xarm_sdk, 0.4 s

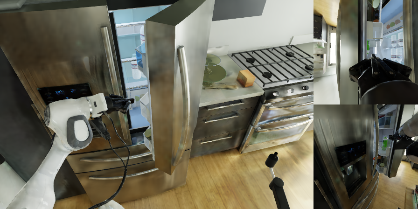R 404 -95 738, 48 -79 -37, 86 52 0, 0. Camera -268 -109 1322, 73 -11 -68, -17 -99 -2
arm.set_servo_cartesian([403.6, -95.5, 737.9, 179.9, 68.3, 121.1])
arm.set_gripper_position(1)

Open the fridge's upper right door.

arm.set_servo_cartesian([406.5, -95.8, 738.1, 180.1, 67.4, 121.6])
arm.set_gripper_position(0)
